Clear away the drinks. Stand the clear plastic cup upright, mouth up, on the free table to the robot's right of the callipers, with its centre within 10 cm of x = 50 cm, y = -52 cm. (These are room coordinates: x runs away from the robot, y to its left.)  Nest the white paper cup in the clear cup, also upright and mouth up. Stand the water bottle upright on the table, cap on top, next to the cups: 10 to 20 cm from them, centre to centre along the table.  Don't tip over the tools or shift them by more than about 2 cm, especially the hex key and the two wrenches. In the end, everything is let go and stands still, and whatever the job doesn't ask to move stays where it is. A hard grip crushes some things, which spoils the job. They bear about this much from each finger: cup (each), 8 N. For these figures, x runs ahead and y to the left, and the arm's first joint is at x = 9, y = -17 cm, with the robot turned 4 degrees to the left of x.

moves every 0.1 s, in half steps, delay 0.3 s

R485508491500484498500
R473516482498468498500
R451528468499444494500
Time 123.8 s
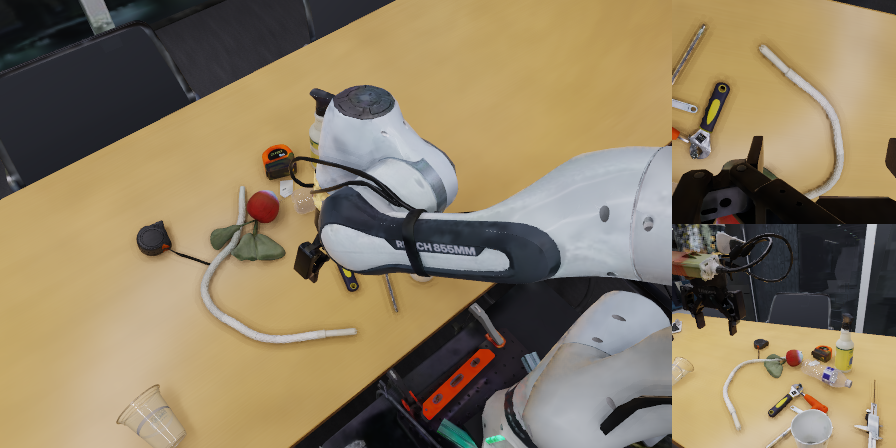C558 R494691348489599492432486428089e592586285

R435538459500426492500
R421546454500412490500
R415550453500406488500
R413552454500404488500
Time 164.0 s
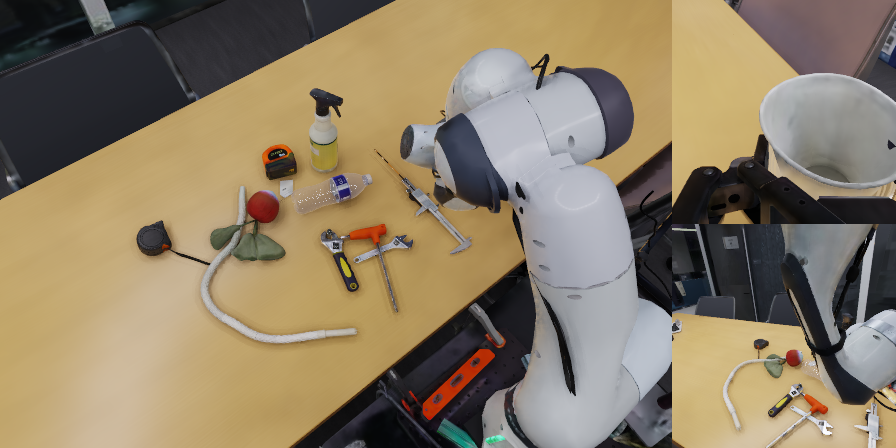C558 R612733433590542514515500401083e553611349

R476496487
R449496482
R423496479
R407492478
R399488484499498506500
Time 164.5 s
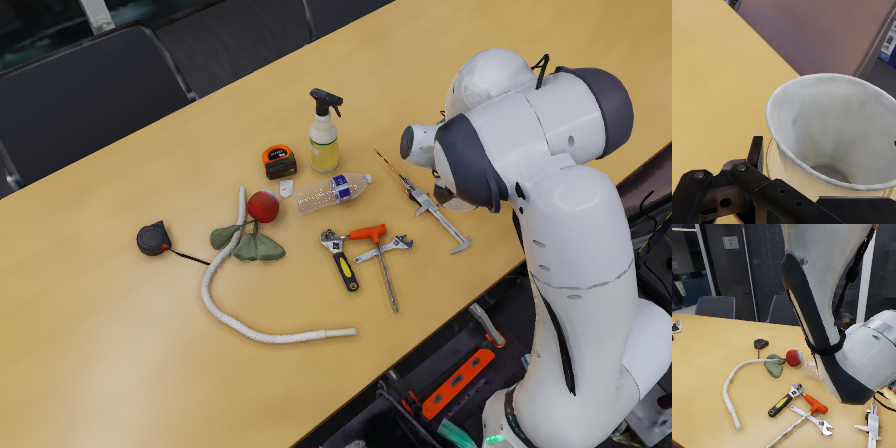C558 R611734433590542514515500401089e552611349

R398488492497498514500
R380488509493494537500
R366488521487490557500
R345488533481486574500
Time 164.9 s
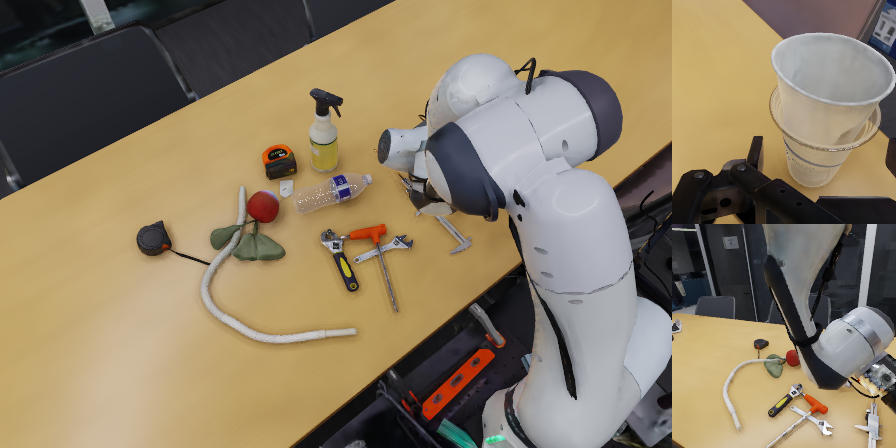C558 R597735430588545515517501401089e550611347

R338488538480482584500
R335490541476480589500
R335494541476478589500
R333498543475478587500
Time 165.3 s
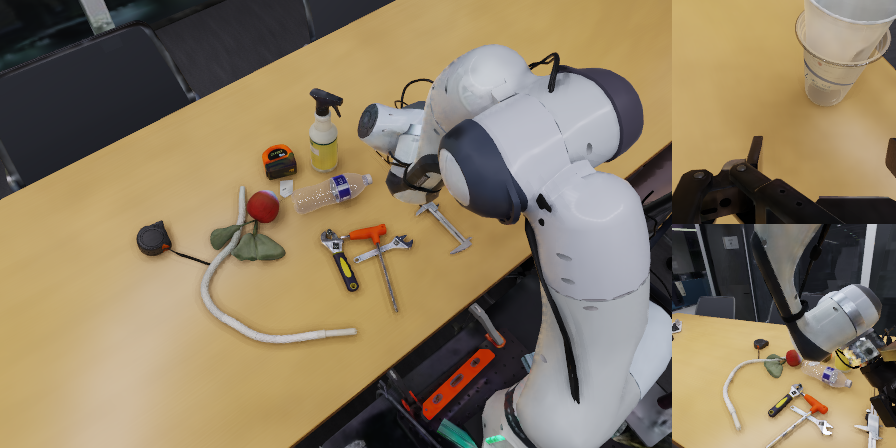C558 R572735434567573514520500402089e554605343

R331504542473478586500
R337508541474478581500
R345514543475478575500
R376528541480482559500
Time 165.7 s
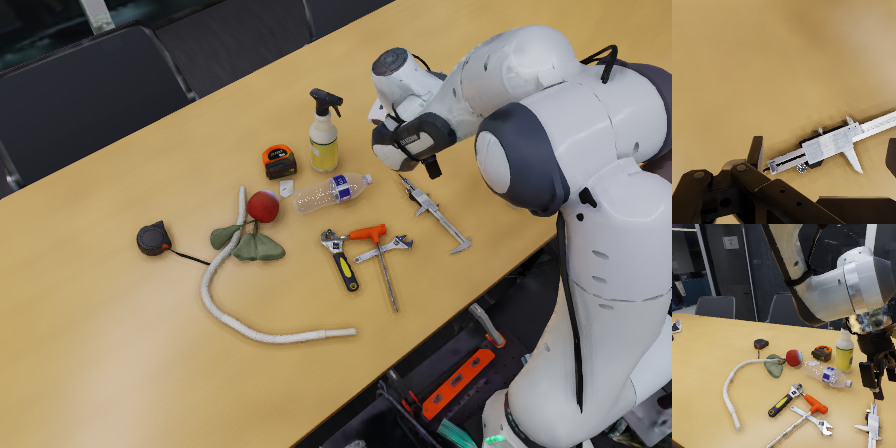C558 R549734438531595508527500404089e562602342

R400540533481484547500
R439554523484488528500
R463558513489490516500
R480548506492492509500
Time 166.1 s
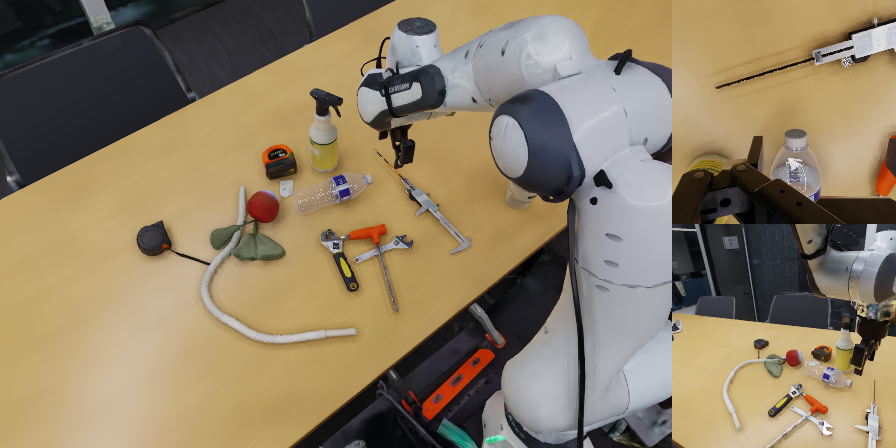C558 R527733443494600499534501406089e566605348

R487534502495494505500
R491522502495496503500
R493514503497496504500
R496514501497496504500
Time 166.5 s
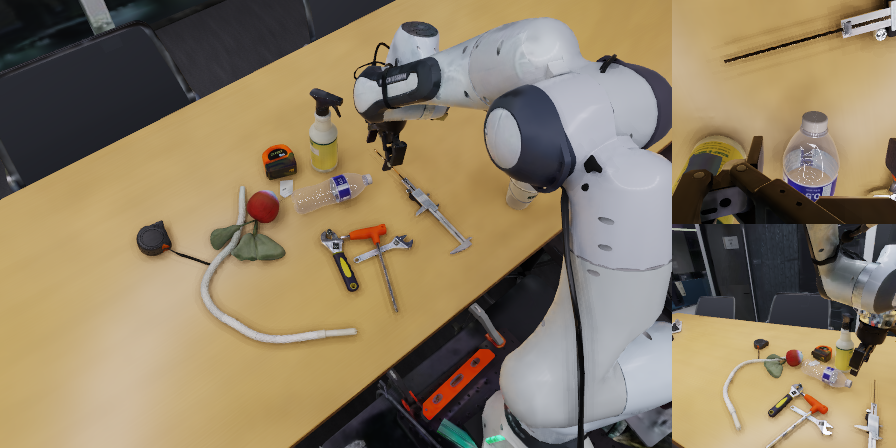C558 R522738444486599495537501407089e567610353

R496514499497496504500
R498514500
R498512500
R500506500
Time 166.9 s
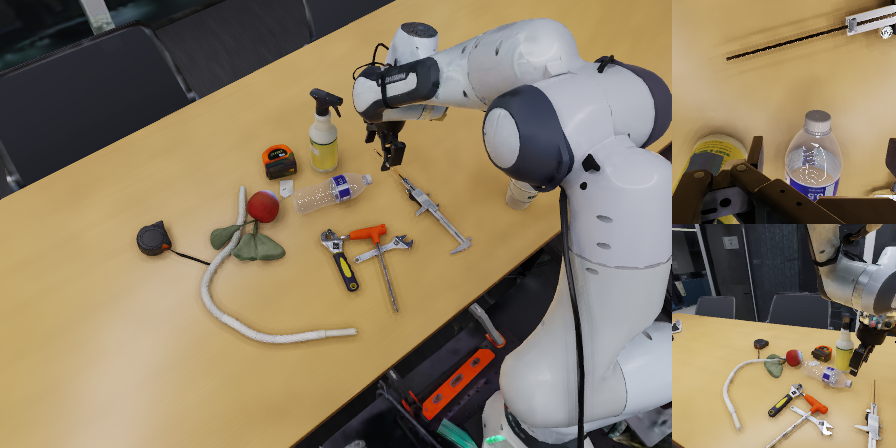C558 R521739445485599495537501407089e567610354

hold
hold
R500496498
R500496498
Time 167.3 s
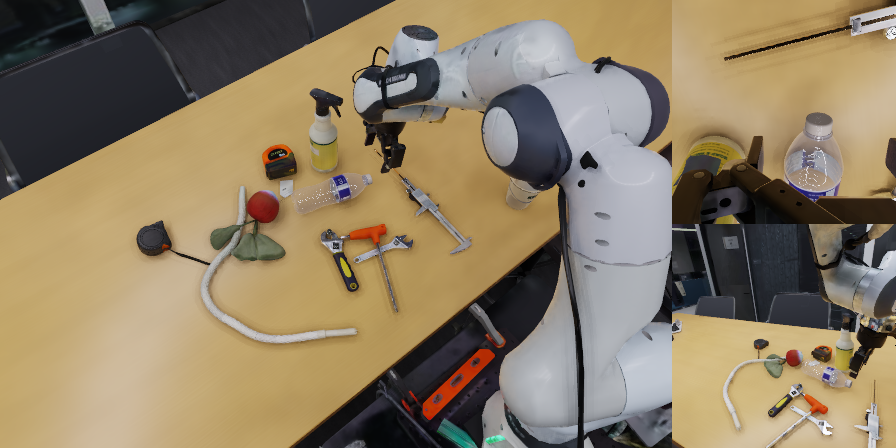C558 R521741445484598494538500408089e567612355

R501498496
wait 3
R494516489500502498460
R487536481500506498460
R484556478500506498462
R481572482500506498472
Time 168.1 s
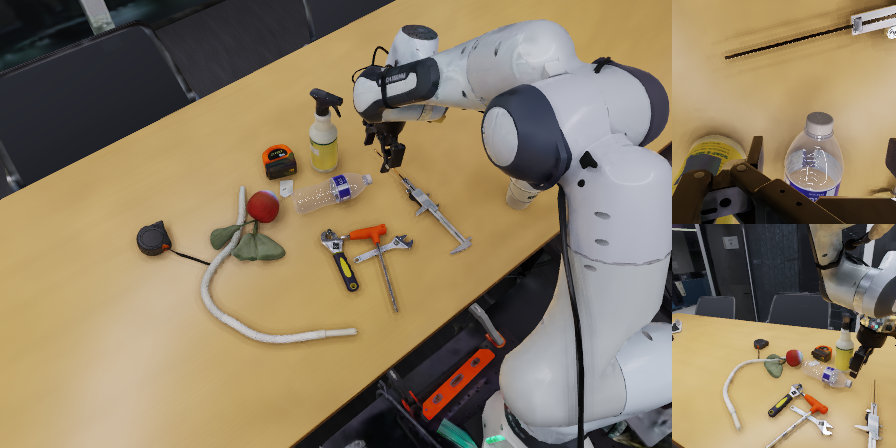C558 R521741445484598493538500408087e567612356

R483574493502506498482
R484572499504506499492
R487560504506506499500
R486548508506506499500
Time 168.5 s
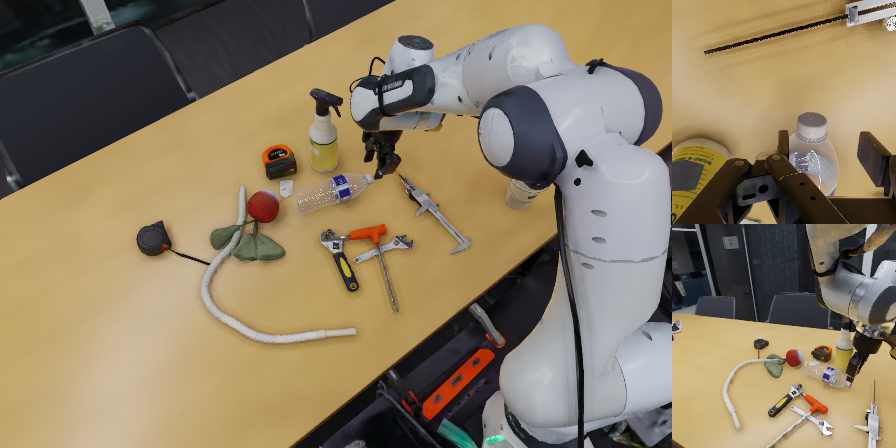C558 R519747441484598491539498408051e566614357

R488532508506506499500
R490518510506506499500
R490510510506506499466
R492506511506504499466
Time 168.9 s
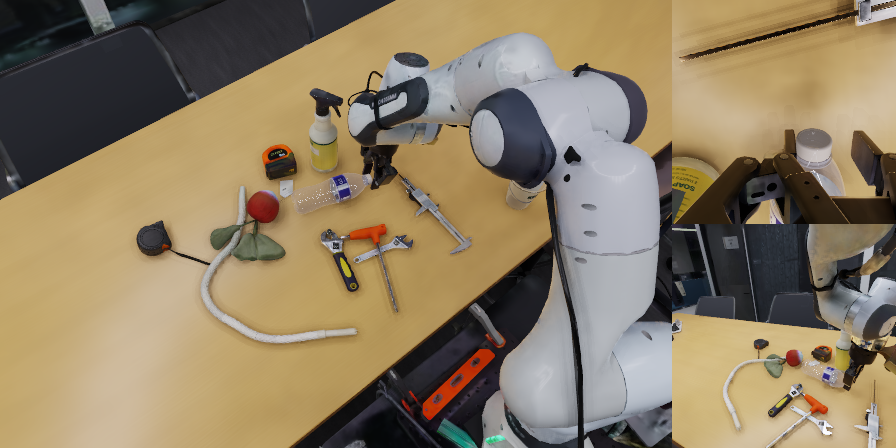C558 R518755440484598491538498408047e565617360

R492506511504504499470
R493506507504504499480
R497506506502504498487
R501506504502502498488
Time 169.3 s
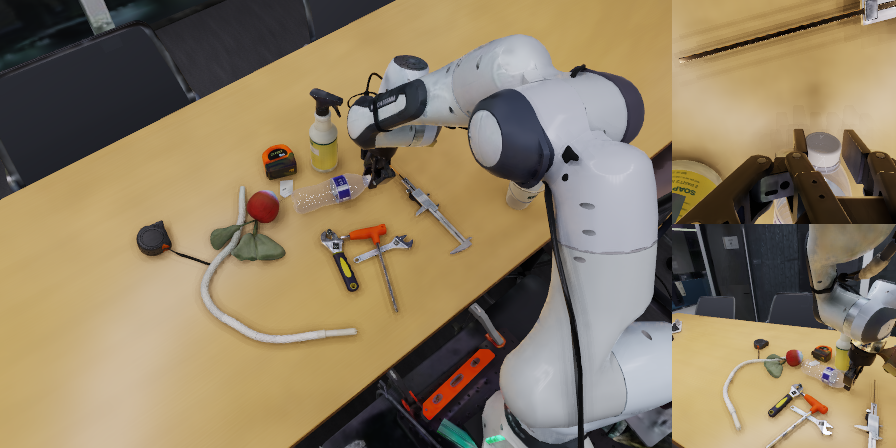C558 R518756441483598492537499407030e565618360

R504482501500500498488
R506458501
R514428501
R523402496
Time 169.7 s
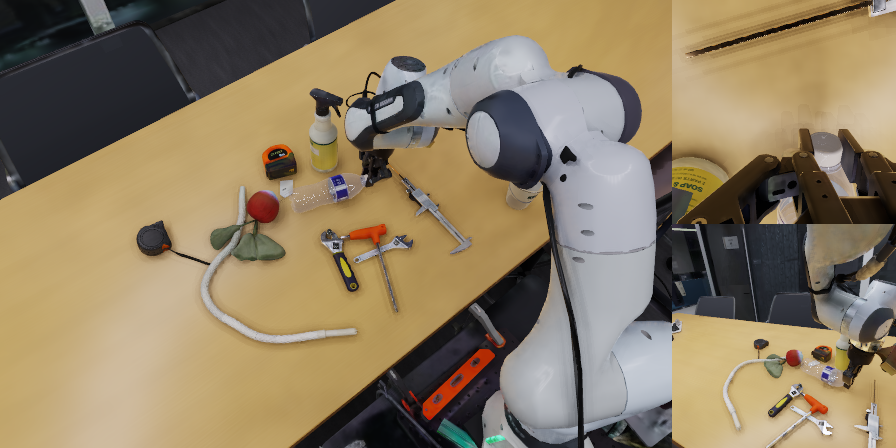C558 R516756441483598493536500407026e564618360

R539378489
R551364481
R554378476
R553398470494498499490
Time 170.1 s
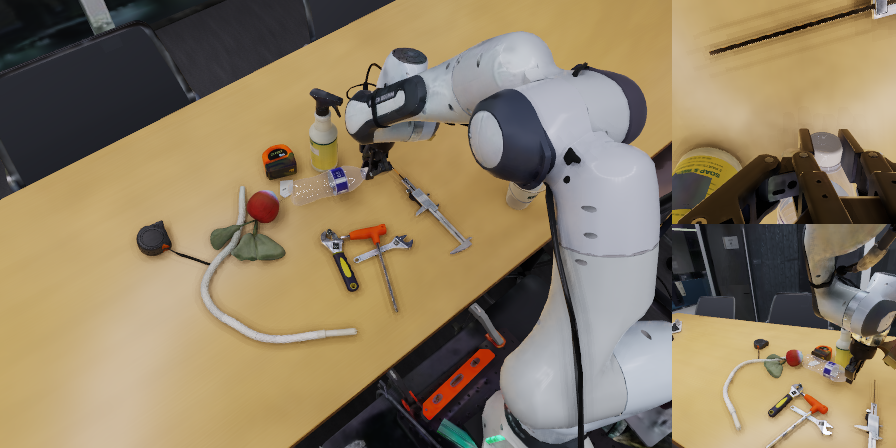C558 R517750444483598496536502407026e565616358

R539434467494498499490
R527462467494496499490
R519480467494496499490
R516486471494496499490
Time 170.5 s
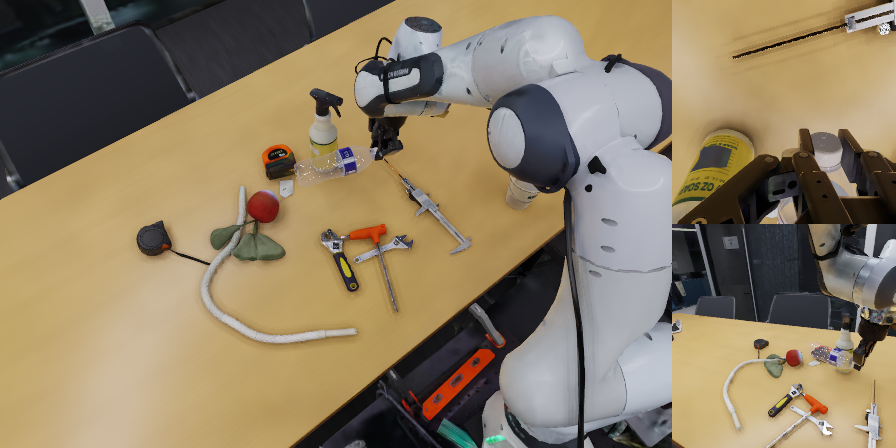C558 R522734445484599496535502406026e568608352

R516486472494496499490
R515484476496496499490
R514482480
R511486486
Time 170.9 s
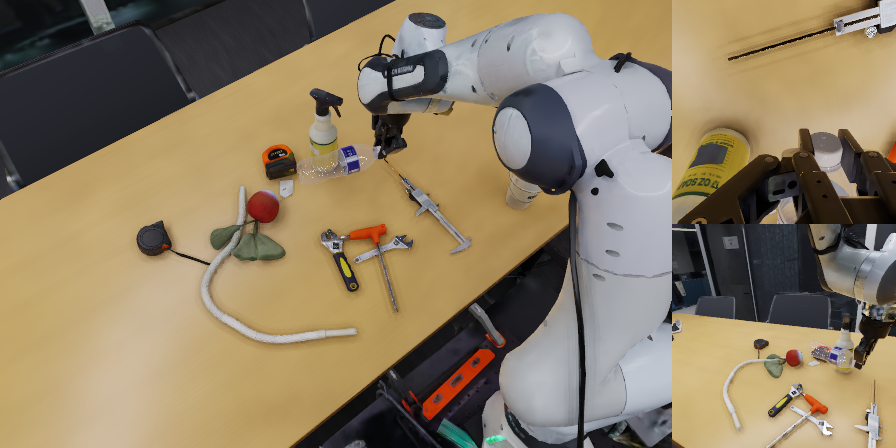C558 R523732444484599496534501406026e569607351

R506490491
R501496496
hold
R496504501
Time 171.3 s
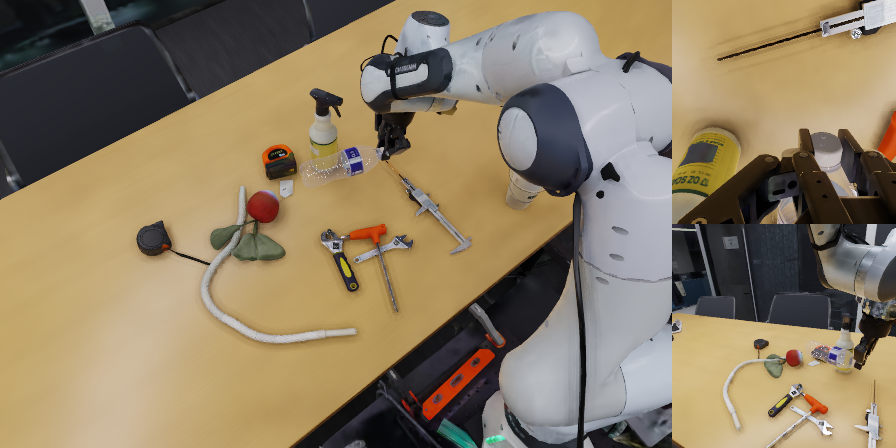C558 R525730442485599494535500406026e569605349

R497504504
R497504504
R499504506
R499504506
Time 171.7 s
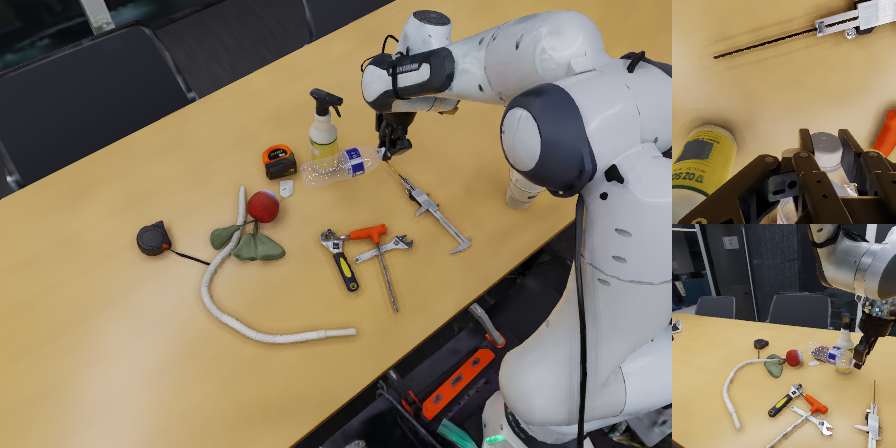C558 R525730441484599494536500407026e570604348

R499504506
R497504506
R497504506
R507480505505500485490
R517456505512500468490
R529420506521500443490
R535388499529502426490
R540364496535504417490
R546356495537506416490
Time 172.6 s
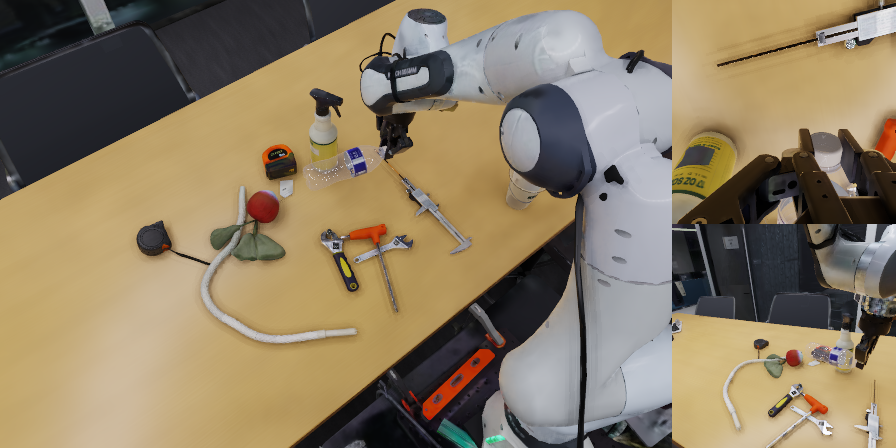C558 R527729442492600496538500407026e568604347

R560364497539506414490
R571374502541506414490
R585396504543504415490
R593410506543502415490
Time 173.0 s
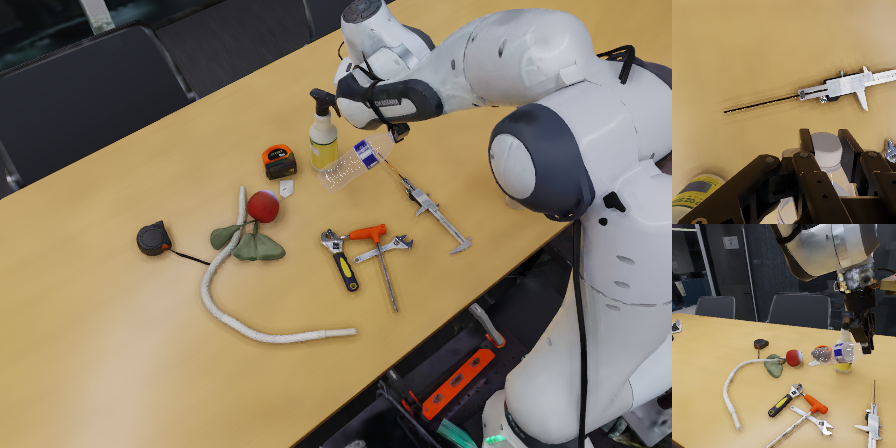C558 R532712441532594511540497408026e562599338

R609436505543502417490
R622460503542500419490
R634494504541498426490
R642516501540496432490
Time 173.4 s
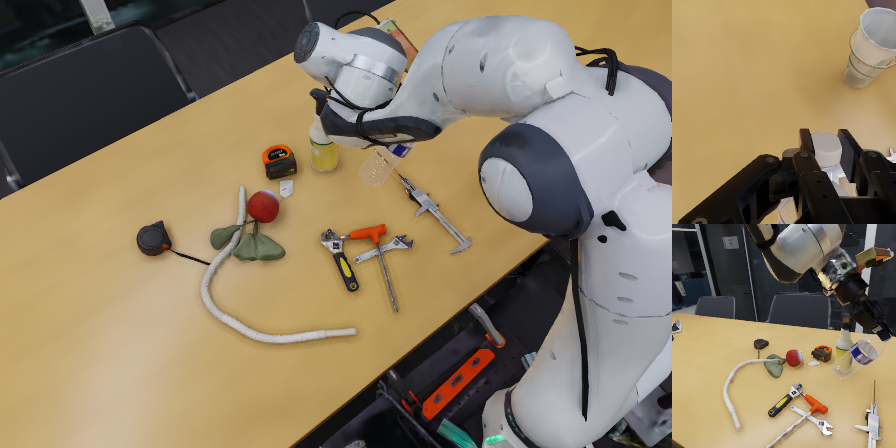C558 R546696441572563528539496408025e557598334

R622536501532496449490
R598544501525496466490
R555550503518496481490
R524550505514496491490
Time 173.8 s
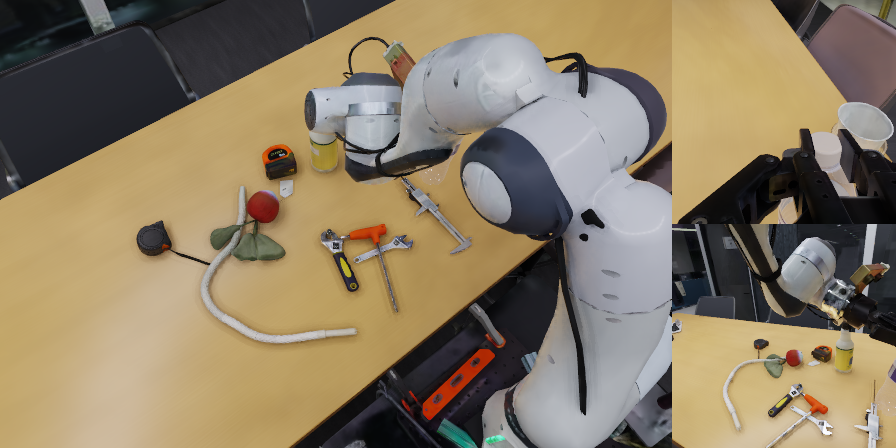C558 R565697441588533535539496408025e554601336

R502544509513494496490
R494538511513494498490
R491530515512494500490
R489524516510494500490
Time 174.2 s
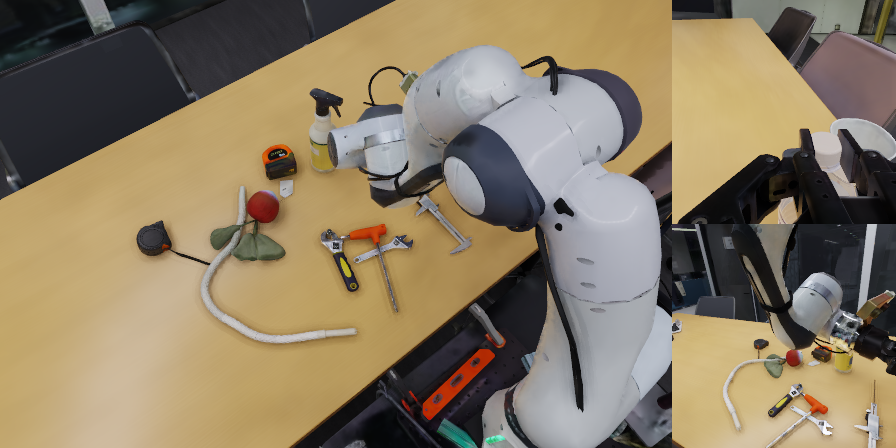C558 R576708439591520536538495408025e551605341

R488512518510494502490
R486502520510494502490
R486496520512494502490
R486494520512494502490
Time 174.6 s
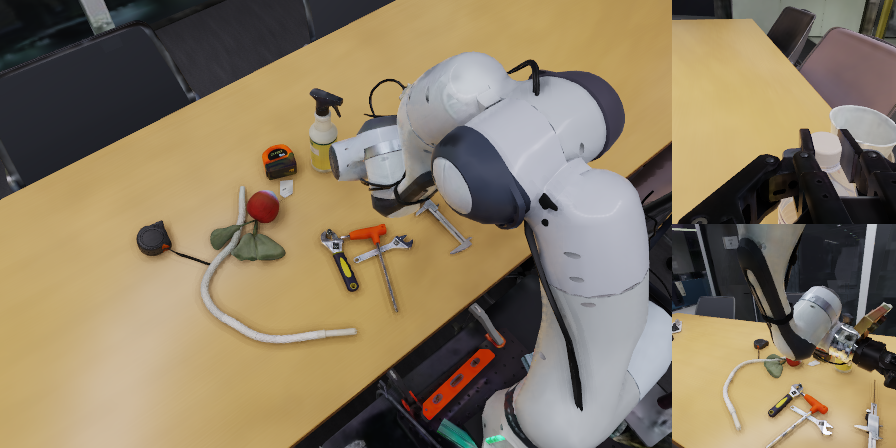C558 R577713439591519537538495408025e549608343

R486494520512494502490
R486494518510496502490
R489496516508496502490
R494498511506498501490
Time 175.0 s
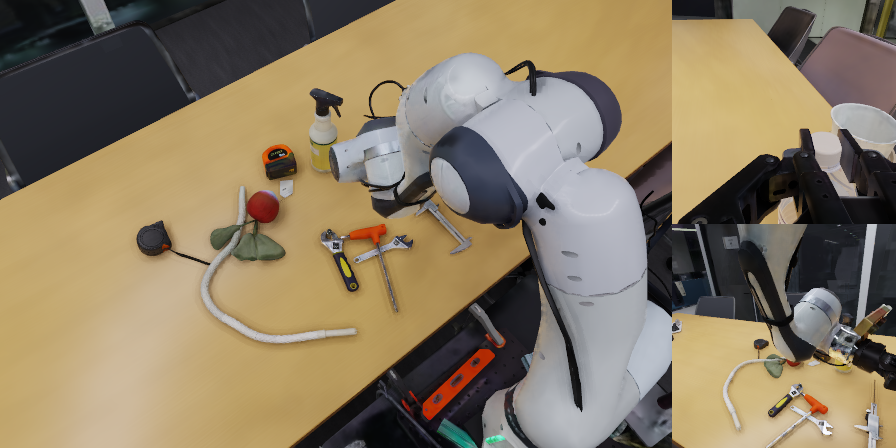C558 R577713439591519537538496408025e549608343

R499500506
hold
hold
hold
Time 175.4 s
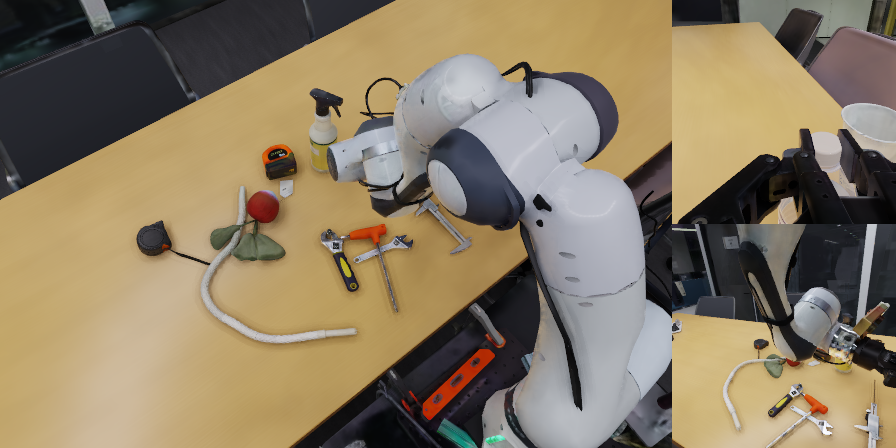C558 R575712441590519540540500408025e548609343

hold
hold
R500498500500500500540
R500498500500500500540
R500498500498500500540
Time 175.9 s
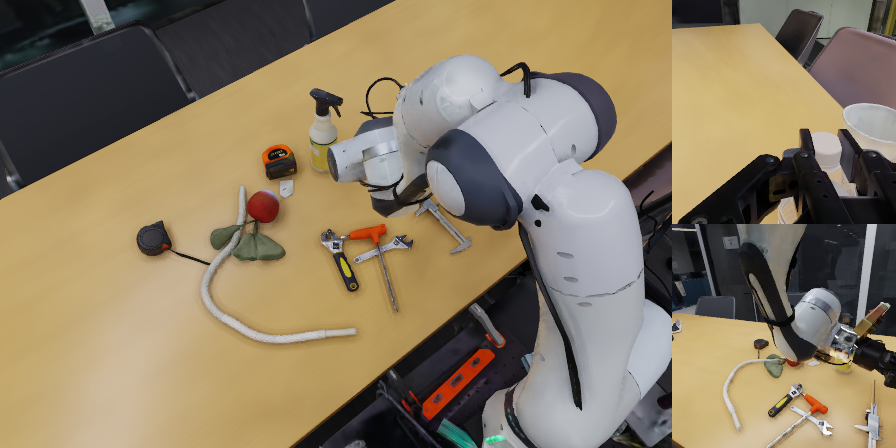C558 R575712441590518539540500408025e548609343

R500498498498500500540
R476498487498500502540
R453498479498500502534
R427490465494500511525
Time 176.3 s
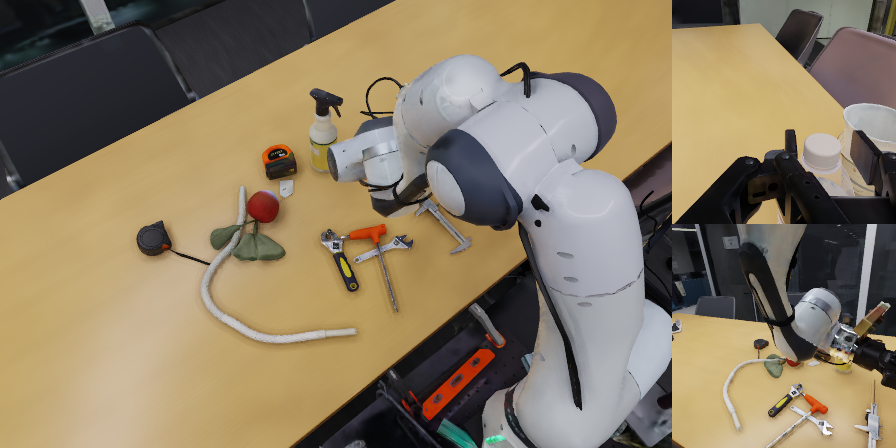C558 R575712441590518540540500408051e548609343

R411480454490502518515
R408450447487504524506
R413424446485504526500
R430416452485504524500
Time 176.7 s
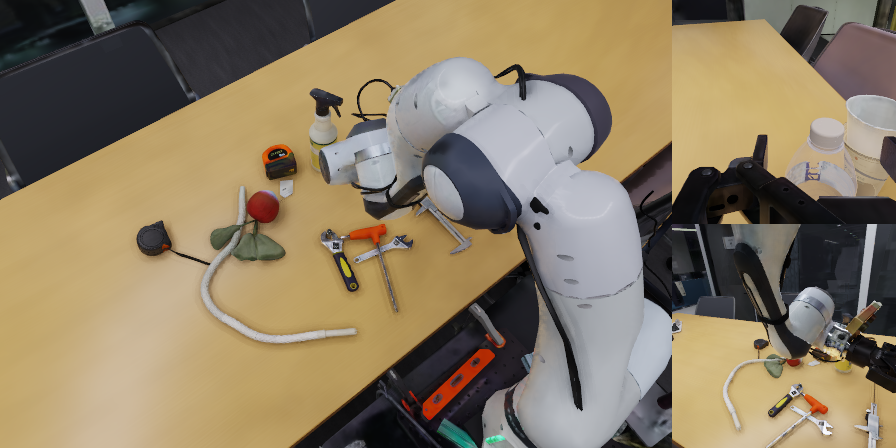C558 R567713439588522541542501409089e547608341

R448422455486504520500
R473446462487504512500
R492470468491504504500
R505488473492504500500
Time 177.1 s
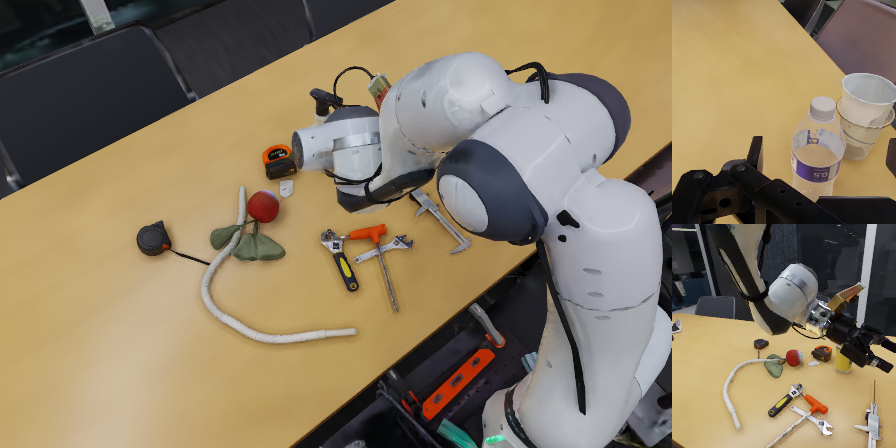C558 R554705436585534540542503409089e549603336

R509498473493504496500
R509498473493504496500
R509496475493504496500
R506494481494502499500
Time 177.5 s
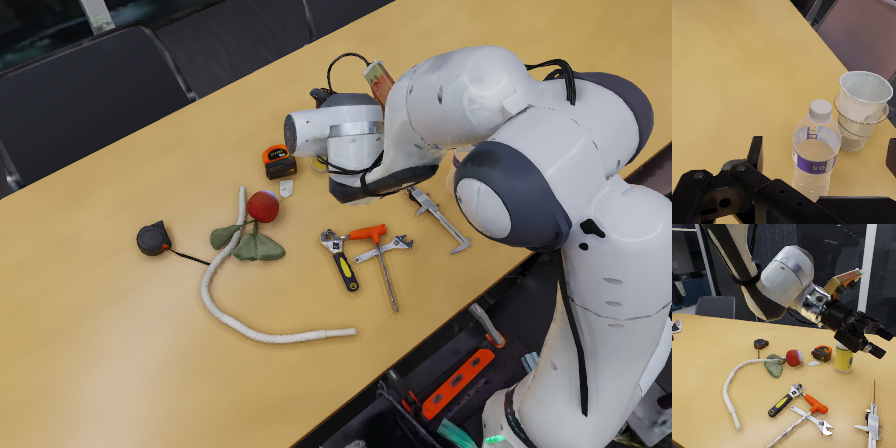C558 R551701434583538540542503409089e552600332

R505494487
R504494493
R505496497
hold
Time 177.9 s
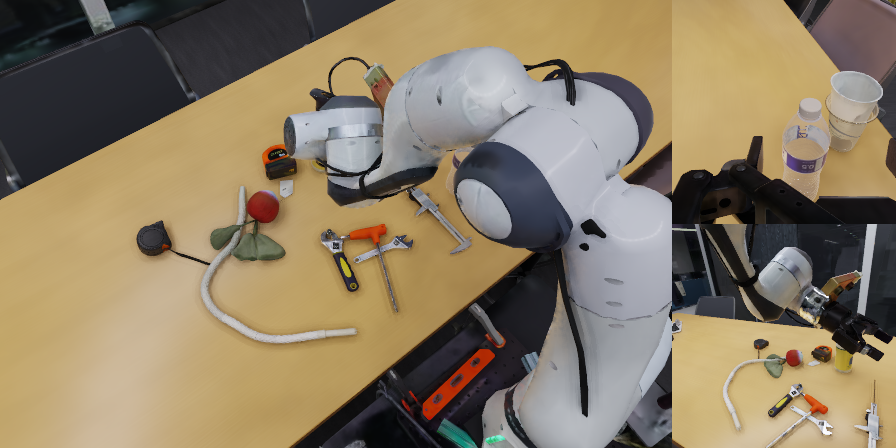C558 R552701432584538538541500409089e552600332

hold
hold
hold
R497502504
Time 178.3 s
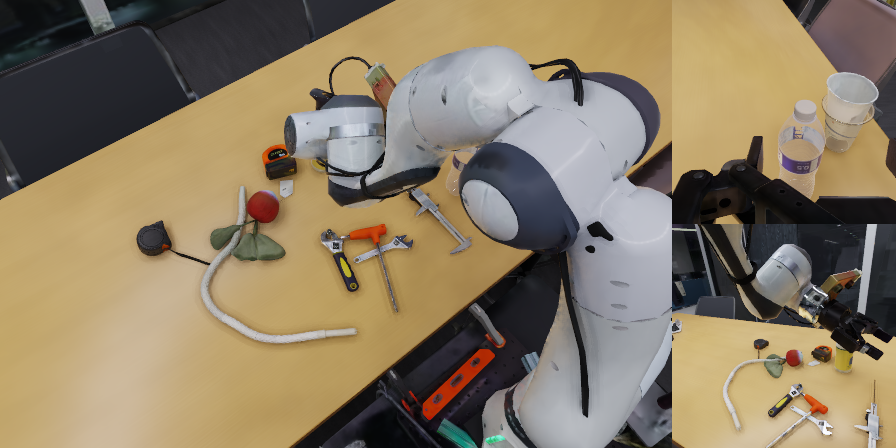C558 R552700431584539537541500409089e553599331

R497502504
R497502504
R497502504
hold
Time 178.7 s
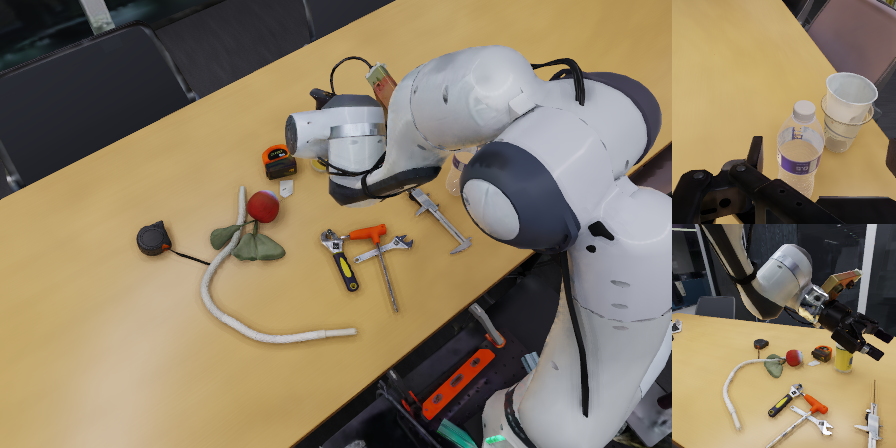C558 R552700431584539537540499408089e553599331

hold
hold
hold
hold
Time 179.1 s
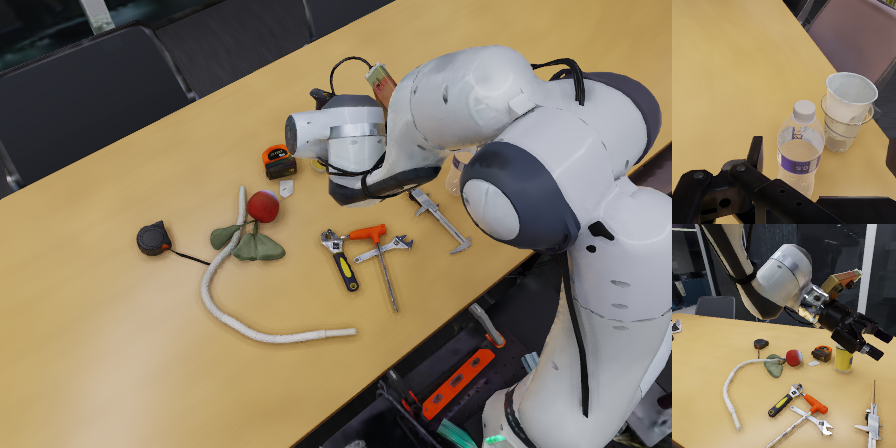C558 R552700431584539537540499409089e553599331

hold
hold
hold
hold
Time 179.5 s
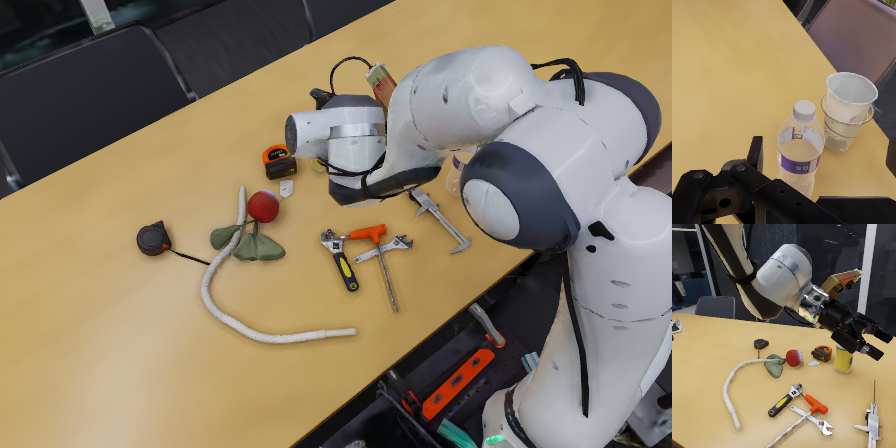C558 R552700431584539537540499409089e553599331

hold
hold
hold
hold
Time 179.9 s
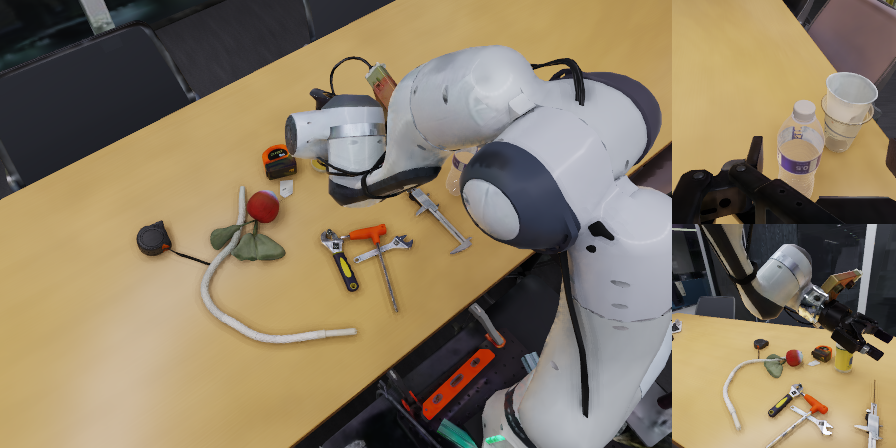C558 R552700431584539537540499409089e553599331

done
